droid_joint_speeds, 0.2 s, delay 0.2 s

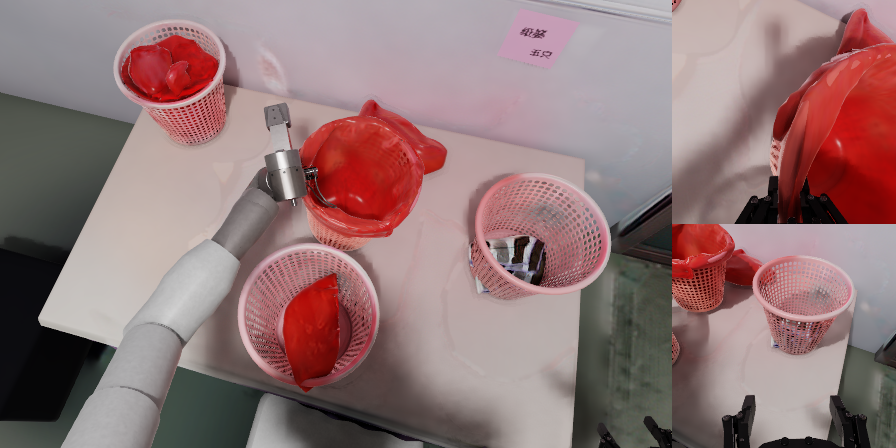R joints -40 15 61 -119 9 23 71, 266 -442 429, 77 30 -56, 37 -93 2, 70. L joints -49 13 38 -52 -89 37 56, 643 218 302, 49 6 -87, 40 -90 16, 17. Camera 153 9 1256, 38 10 -92, 25 -97 0

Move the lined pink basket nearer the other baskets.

[0.00, 0.00, 0.00, 0.00, 0.00, 0.00, 0.00, 0.00, 0.01, 0.02, 0.00, -0.02, 0.01, 0.00, -0.03, 1.00]
